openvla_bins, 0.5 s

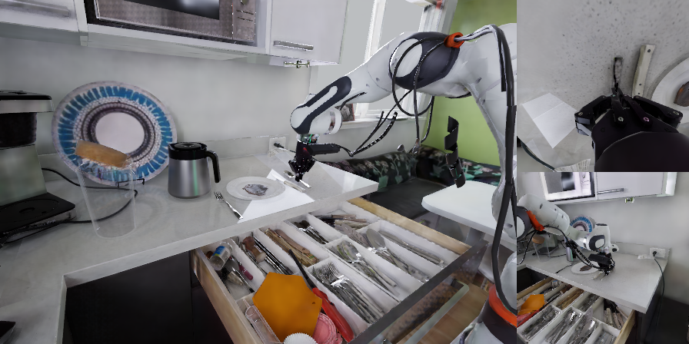R 172 26 1061, -13 91 40, -85 10 -51, 9. Camera 382, 4 -94 -32

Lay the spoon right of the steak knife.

128 128 128 127 129 128 0
